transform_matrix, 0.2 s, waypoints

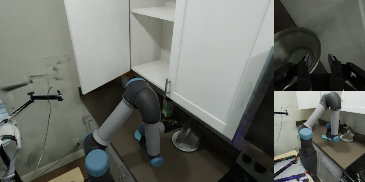R 601 -22 224, 95 -24 -20, 7 -47 88, 40. Camera -162 -565 1054, 50 69 -53, 81 -58 0
matrix: 0.305 0.066 0.950 0.601 0.850 -0.469 -0.241 -0.022 0.429 0.881 -0.199 0.224; gripper: 0.040

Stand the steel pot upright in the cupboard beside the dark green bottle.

matrix: 0.307 0.066 0.949 0.659 0.848 -0.472 -0.241 -0.037 0.432 0.879 -0.201 0.217
